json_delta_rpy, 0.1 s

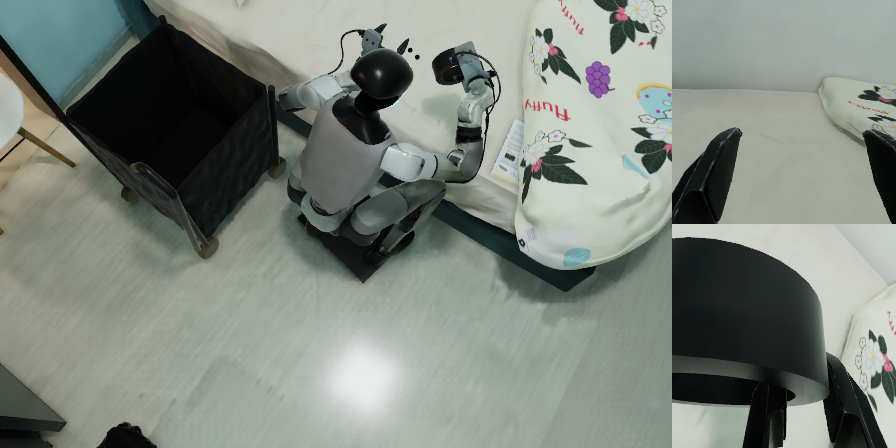R 385 -38 735, 64 64 -41, 76 -51 40, 19. L 325 186 708, 98 8 20, 7 -100 6, 77. Camera -557 -491 2068, 25 26 -93, 72 -70 -1

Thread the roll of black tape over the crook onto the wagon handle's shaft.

{"right": {"grip": 0.00}, "left": {"position": {"x": -8.2, "y": -27.1, "z": -0.3}, "rotation": {"roll": 0.9, "pitch": -0.8, "yaw": -6.7}, "grip": 1.00}}
